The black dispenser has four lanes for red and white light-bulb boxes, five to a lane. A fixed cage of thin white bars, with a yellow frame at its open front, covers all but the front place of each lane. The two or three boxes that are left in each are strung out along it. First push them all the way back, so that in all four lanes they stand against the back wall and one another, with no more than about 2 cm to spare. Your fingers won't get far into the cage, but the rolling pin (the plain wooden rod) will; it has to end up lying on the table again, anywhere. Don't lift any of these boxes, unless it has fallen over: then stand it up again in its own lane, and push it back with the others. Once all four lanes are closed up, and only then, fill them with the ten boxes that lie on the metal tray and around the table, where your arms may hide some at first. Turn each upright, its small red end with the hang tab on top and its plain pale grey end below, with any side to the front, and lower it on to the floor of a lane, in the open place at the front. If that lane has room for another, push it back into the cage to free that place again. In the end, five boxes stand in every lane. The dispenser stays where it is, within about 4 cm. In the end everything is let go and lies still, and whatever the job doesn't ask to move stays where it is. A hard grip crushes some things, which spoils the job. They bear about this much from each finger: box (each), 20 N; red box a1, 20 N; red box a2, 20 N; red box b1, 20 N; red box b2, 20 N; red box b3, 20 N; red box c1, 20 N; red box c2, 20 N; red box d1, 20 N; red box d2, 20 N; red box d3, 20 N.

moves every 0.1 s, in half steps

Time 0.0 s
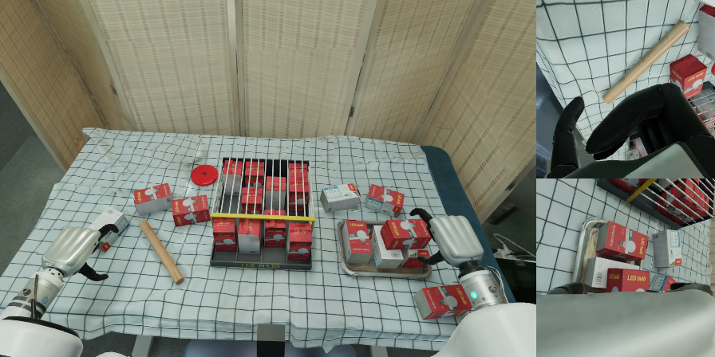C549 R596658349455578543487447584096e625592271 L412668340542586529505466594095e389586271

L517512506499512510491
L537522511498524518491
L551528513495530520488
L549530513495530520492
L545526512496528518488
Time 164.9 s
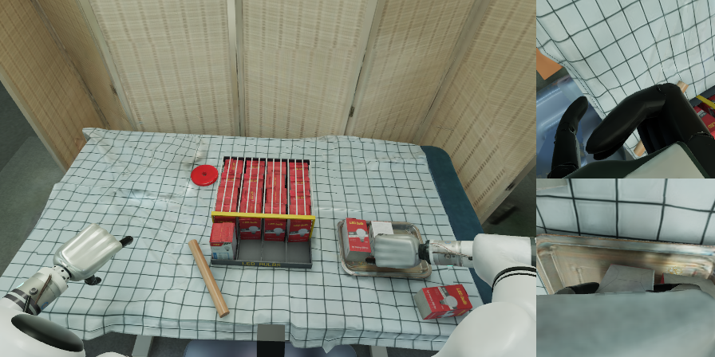C549 R589692354517595526402517501058e602602306 L419661332507598520550479584087e394573289

hold
hold
hold
R500474500502504502500
R502446498502510502500
R506440497501524504500
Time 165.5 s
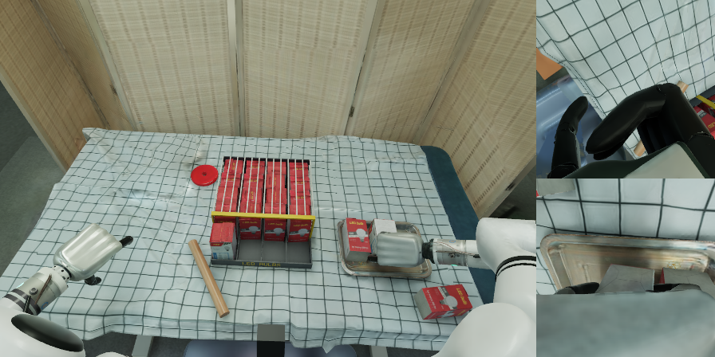C549 R589686353517595526402516506058e602594310 L419661332507598520550479584087e394573289

R507452491503534506500
R504464474503538505500
R498466467501540504500
R487466460499540506500
R482468457501540504500
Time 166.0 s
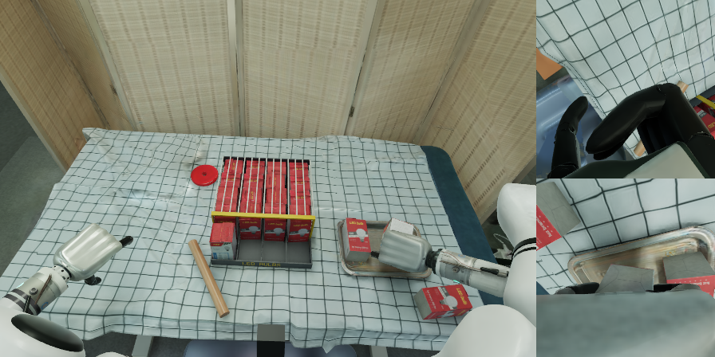C549 R588678345522595523408513537058e603581312 L419661332507598520550479584087e394573289

R468474453501540506500
R460478452499540508500
R459488450499540506500
R461498450499540504500
R461518446495540505500
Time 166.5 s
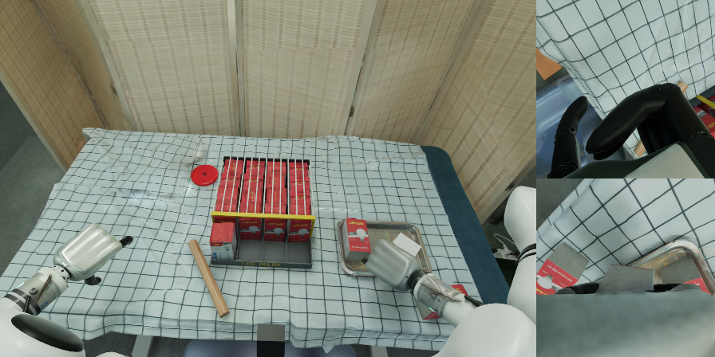C549 R579675333528595517425510566058e605584309 L419661332507598520550479584087e394573289

R467530447493538505500
R479544449492536503500
R488546454490534503500
R493534467492524501500
R497528477496516501500
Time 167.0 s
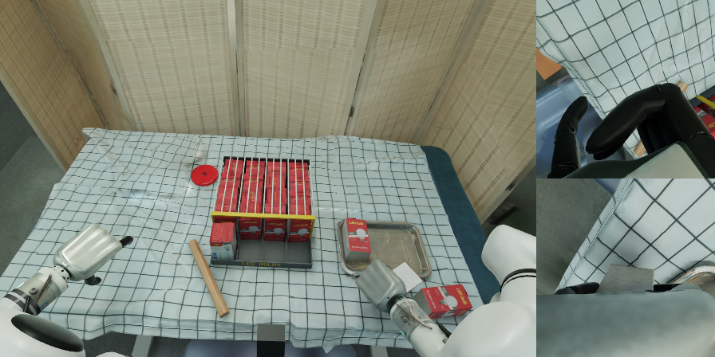C549 R576684323530595503445515582058e605602304 L419661332507598520550479584087e394573289

R500528484498512502500e503532478
R504528488498510500500
R501522490498508500500
R501518492498506500500
R501512494498506500500
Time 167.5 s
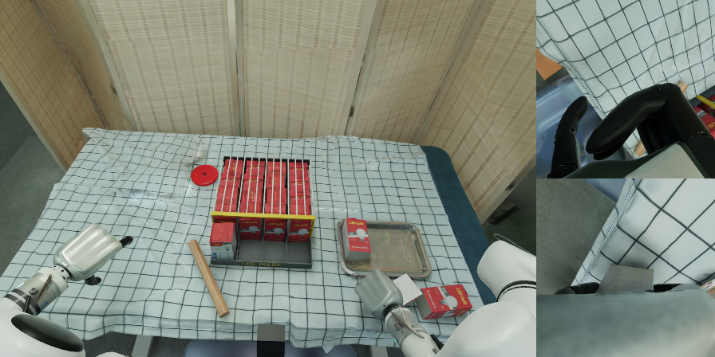C549 R576689320530595499451517586057e605607300 L419661332507598520550479584087e394573289

R500512498
R500514500
R502514502
R500514500
R500508500
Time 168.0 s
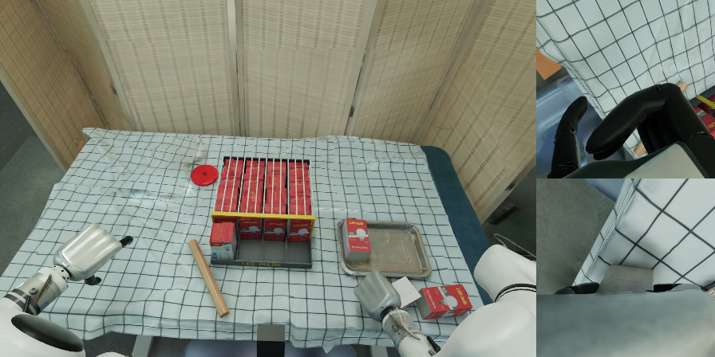C549 R576692320530595498452517586057e604609299 L419661332507598520550479584087e394573289

hold
hold
hold
R502500502500500500520
R500500502500500500520
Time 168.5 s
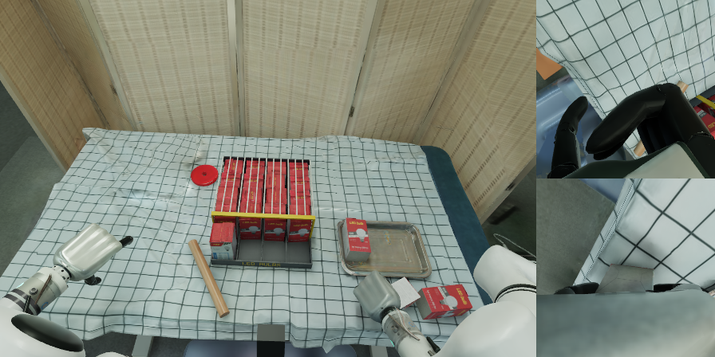C549 R576693320530595498452517586062e604609299 L419661332507598520550479584087e394573289

R502500502500500500511
R500500502500500500505
hold
hold
hold
R505468505500498502517
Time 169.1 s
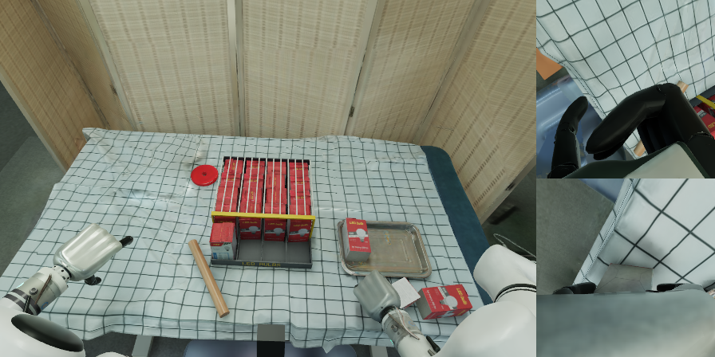C549 R576692320530595498452517586071e605607299 L419661332507598520550479584087e394573289

R511438510499498504517
R518444515499500520510
R520468515497500534505
R538484517493498533500
R547488523493500533500
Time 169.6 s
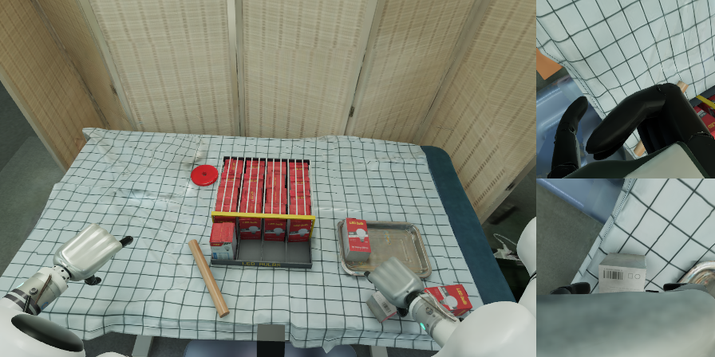C549 R580683323503600494450507586081e612590301 L419661332507598520550479584087e394573289

R561490529492500531500
R563492529492500529500
R546496520496498514500
R536496515496498512505
R531494512491502519505
